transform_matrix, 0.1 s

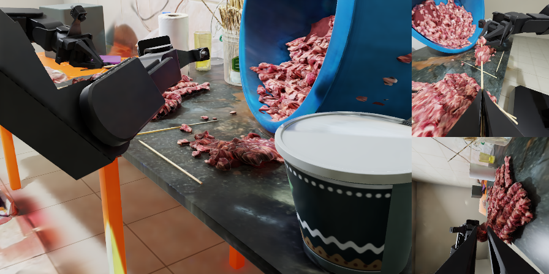R 535 136 165, 36 92 -14, 9 -18 -98, 18. L 466 286 136, 39 -85 -35, -91 -42 0, 3. Camera 69 -748 389, 52 76 -38, 82 -57 0
right matrix: 0.930 0.089 0.357 0.535 -0.337 -0.185 0.923 0.136 0.148 -0.979 -0.142 0.165; gripper: 0.018
left matrix: 0.149 -0.907 0.395 0.466 -0.315 -0.422 -0.850 0.286 0.937 0.002 -0.349 0.136; gripper: 0.003

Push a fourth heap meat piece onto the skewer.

right matrix: 0.932 0.087 0.351 0.530 -0.330 -0.193 0.924 0.145 0.148 -0.977 -0.152 0.162; gripper: 0.005
left matrix: 0.149 -0.906 0.395 0.467 -0.315 -0.422 -0.850 0.286 0.937 0.002 -0.349 0.136; gripper: 0.000
